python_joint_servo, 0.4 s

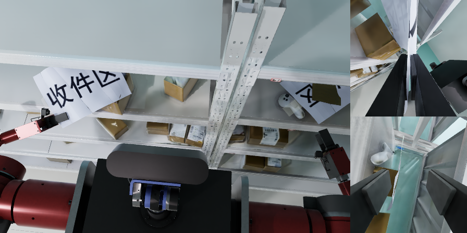R joints 88 -88 126 100 93 -57 -7, 356 -511 109, 92 38 8, -17 21 96, 50. L joints -74 -59 77 -89 -138 83 45, 339 397 109, 36 -91 20, -55 -3 83, 2. Camera -93 -42 1127, 42 4 -91, 10 -100 0
right.servo_j([1.529, -1.531, 2.195, 1.745, 1.626, -0.995, -0.124])
right.gripper.move(0.050)
left.servo_j([-1.284, -1.022, 1.353, -1.545, -2.405, 1.442, 0.779])
left.gripper.move(0.002)

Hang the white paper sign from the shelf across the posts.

right.servo_j([1.569, -1.508, 2.244, 1.660, 1.696, -1.114, -0.268])
left.servo_j([-1.266, -0.966, 1.297, -1.562, -2.395, 1.491, 0.817])
left.gripper.move(0.000)
